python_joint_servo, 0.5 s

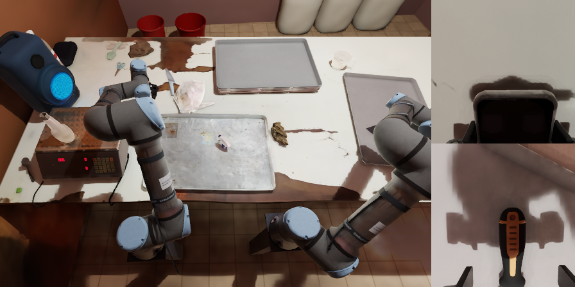R joints -140 -135 -68 -68 90 114, 387 -971 58, 0 0 -100, -27 96 0, 88. L joints -77 -133 -78 -57 105 99, 730 410 30, -2 26 -97, -100 -7 0, 77. Camera -132 17 1069, 49 -3 -87, -6 -100 0
right.servo_j([-2.439, -2.348, -1.186, -1.180, 1.572, 1.990])
right.gripper.move(0.088)
left.servo_j([-1.345, -2.315, -1.367, -0.989, 1.832, 1.736])
left.gripper.move(0.077)

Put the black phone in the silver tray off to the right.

left.servo_j([-1.346, -2.296, -1.340, -1.033, 1.832, 1.734])
left.gripper.move(0.037)
